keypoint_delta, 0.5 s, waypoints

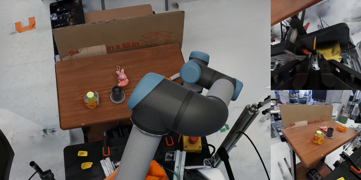R 198 1321 566, -18 72 -68, 97 0 -26, 15. Camera 1364, 0 88 48, 100 0 0

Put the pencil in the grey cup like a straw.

R500542498496501502504501499
